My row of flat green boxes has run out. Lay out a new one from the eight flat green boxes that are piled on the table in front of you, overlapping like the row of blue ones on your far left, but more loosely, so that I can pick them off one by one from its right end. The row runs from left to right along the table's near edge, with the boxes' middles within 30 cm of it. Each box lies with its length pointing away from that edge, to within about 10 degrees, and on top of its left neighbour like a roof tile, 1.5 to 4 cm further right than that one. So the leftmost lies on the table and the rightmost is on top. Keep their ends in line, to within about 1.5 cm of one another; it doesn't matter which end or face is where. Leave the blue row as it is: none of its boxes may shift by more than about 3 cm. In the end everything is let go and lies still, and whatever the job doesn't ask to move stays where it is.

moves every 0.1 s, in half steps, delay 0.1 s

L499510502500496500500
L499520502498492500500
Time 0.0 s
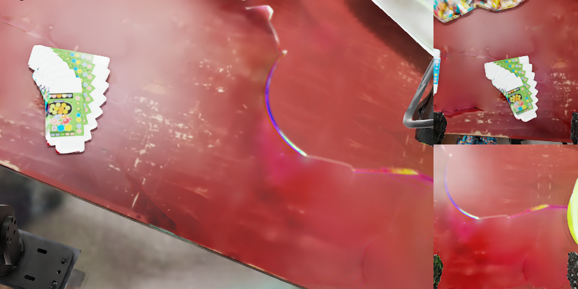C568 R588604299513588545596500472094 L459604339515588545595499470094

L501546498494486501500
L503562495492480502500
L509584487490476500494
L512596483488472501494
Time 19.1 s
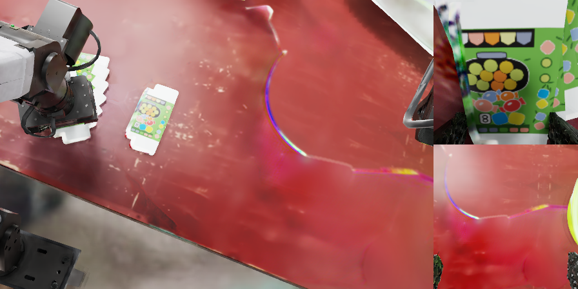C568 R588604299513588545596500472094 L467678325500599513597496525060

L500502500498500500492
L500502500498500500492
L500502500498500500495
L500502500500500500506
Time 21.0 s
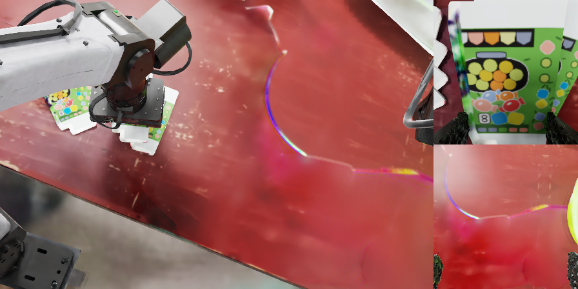C568 R588604299513588545596500472094 L495671324501600509600499492059

L565522480488550501500
L543520481489540499500
L534514487491532496500
L529502491494522493500
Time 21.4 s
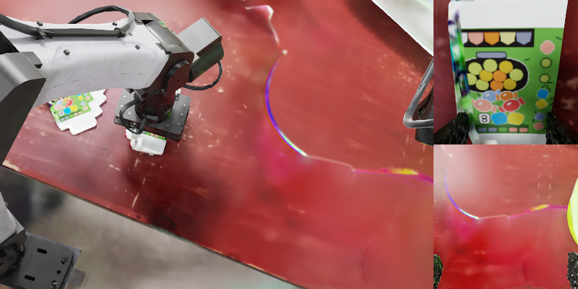C568 R588604299513588545596500472094 L502677322497600503596504474059

L527496491496516493500
L527492491496514491500
L526492489496512491500
L526492489496512491500
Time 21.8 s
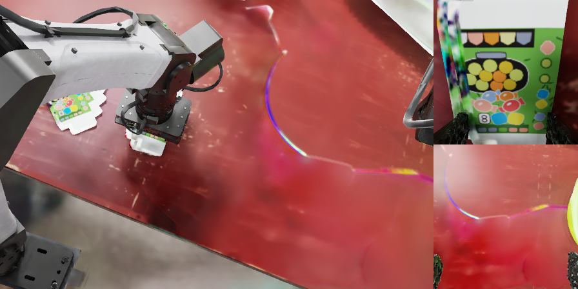C568 R588604299513588545596500472094 L502678322496600503595504470059

L526492489496510491500
L526492489496510491500
L526492489496510491500
L523492492498508492500
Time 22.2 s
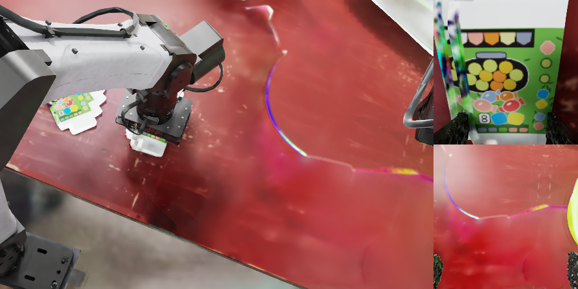C568 R588604299513588545596500472094 L503678321498600502595503468059

L516492496499506494500
L508494498
L502496501
hold
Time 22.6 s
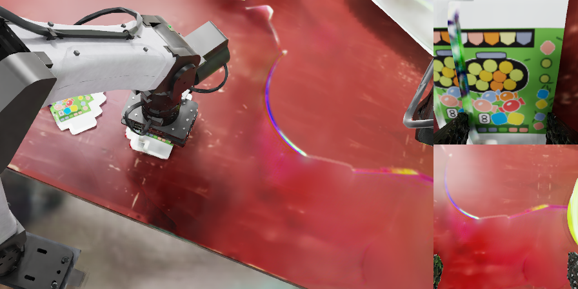C568 R588604299513588545596500472094 L505677321501600501594500465059

hold
hold
L495498497499498502515
L493500496499498504515
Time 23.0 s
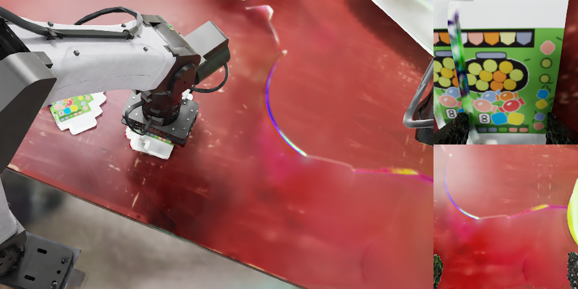C568 R588604299513588545596500472094 L506677321501600501594500465063

L490488494497498505510
L488476493497498505500
L470460497499492504500
L451448502501484504500
